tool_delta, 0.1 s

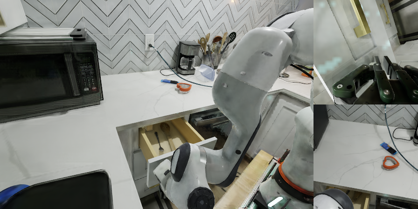R 57 629 395, -20 75 64, -8 63 -77, 15. Camera 477, 3 54 84, 100 -6 0

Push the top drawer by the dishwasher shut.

R486463533502502498504
